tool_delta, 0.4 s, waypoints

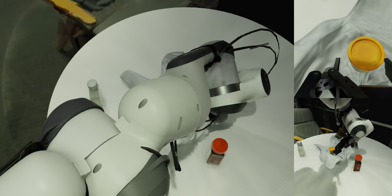R 66 845 489, -67 71 22, 32 1 95, 69. Camera 873, 0 85 52, 100 0 0

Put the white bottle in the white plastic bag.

R513500465499499500499
